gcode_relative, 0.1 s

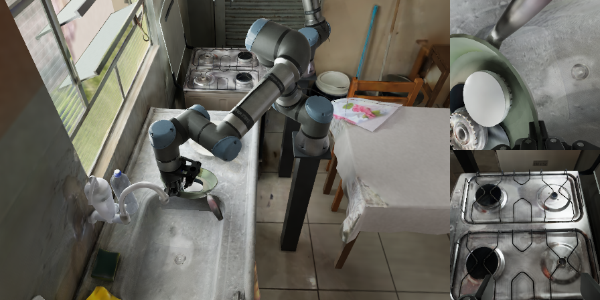R 469 -618 223, 0 51 -86, 100 0 0, 87. L 523 716 146, -2 -7 -100, 26 96 -7, 6. Camera 288 1430 1109, 6 -69 -72, -100 -8 -2

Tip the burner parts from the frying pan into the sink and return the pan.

T2 G91 G1 X0.0 Y0.0 Z0.0 A0.0 B0.0 C0.0 S0.2
